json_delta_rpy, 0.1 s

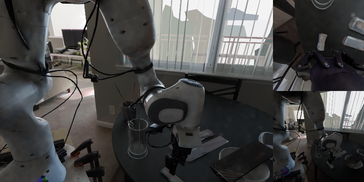R 427 -228 60, -2 1 -100, 99 14 -2, 60. Camera 52 -504 562, 51 76 -39, 83 -56 1

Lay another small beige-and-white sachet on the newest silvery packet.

{"arm": {"position": {"x": -2.0, "y": 2.9, "z": -2.1}}}
